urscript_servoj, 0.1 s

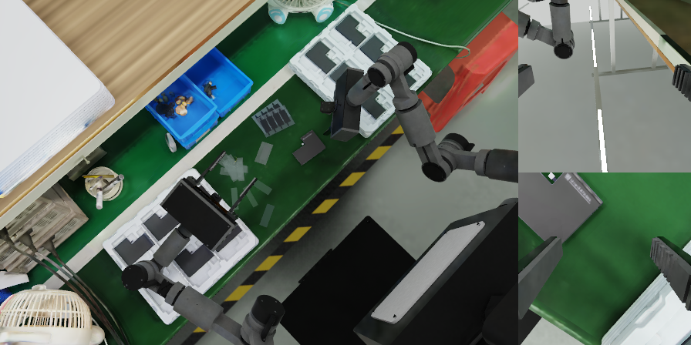R joints 132 -102 -83 -83 -9 115 -42, 442 -224 74, 16 10 -98, 62 -78 2, 55. L joints -121 -109 61 -63 -75 102 -84, 480 71 250, 7 -96 26, 99 9 7, 86. Camera 268 208 1187, 18 -17 -97, -70 -72 0
servoj([2.3119, -1.7748, -1.4420, -1.4526, -0.1539, 2.0150, -0.7250]) # right
rq_move(101) # right
servoj([-2.1174, -1.8980, 1.0677, -1.0934, -1.3063, 1.7762, -1.4650]) # left
rq_move(16) # left

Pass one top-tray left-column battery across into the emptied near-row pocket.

servoj([2.2148, -1.7379, -1.3226, -1.6604, -0.1908, 2.0450, -0.6110]) # right
rq_move(102) # right
